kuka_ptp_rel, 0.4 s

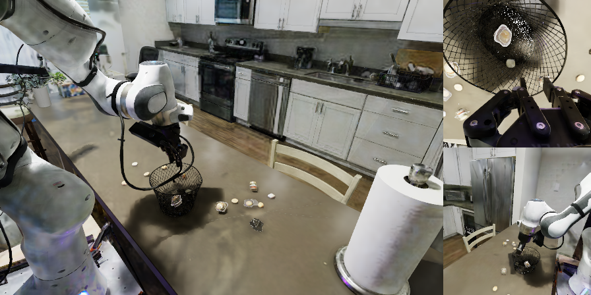R joints 18 -21 -1 -158 -3 147 15, 399 124 136, 17 2 -99, -11 99 0, 32. Camera -11 -507 590, 63 62 -47, 72 -70 4

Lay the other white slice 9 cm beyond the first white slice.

PTP_REL {A1 -2.85, A2 5.38, A3 0.03, A4 -1.88, A5 -1.50, A6 7.25, A7 2.95}
GRIP(32.2)
